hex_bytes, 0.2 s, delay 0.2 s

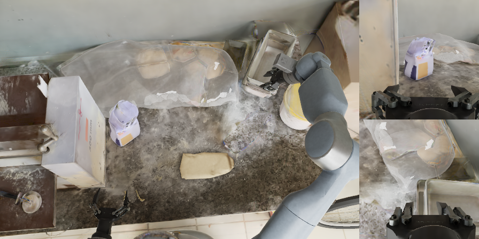R 322 1072 622, -27 89 36, 42 -22 88, 46. L -266 1166 210, 9 24 97, 100 -2 -9, 103. Camera 1272, -1 92 39, 100 1 0

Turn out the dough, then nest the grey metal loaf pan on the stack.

81F7907CC7FE8098086E5800800800800800800000
